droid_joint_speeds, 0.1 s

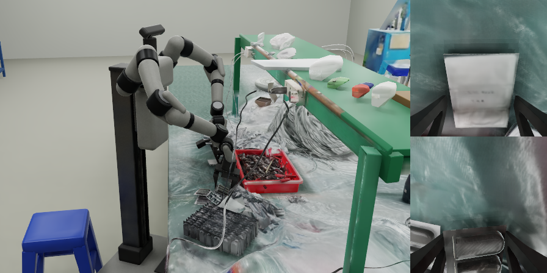R joints -50 39 -76 -91 -17 33 -69, 392 -167 18, -19 -10 -98, 95 23 -21, 57. L joints -53 50 -94 -113 -43 8 -56, 278 107 20, 0 0 -100, -48 88 0, 69. Camera 900 -1702 840, -34 88 -34, 93 36 0

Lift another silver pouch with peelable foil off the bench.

[0.00, 0.00, 0.00, 0.00, 0.00, 0.00, 0.00, 0.43, 0.00, 0.00, 0.00, 0.00, 0.00, 0.00, 0.00, 0.22]
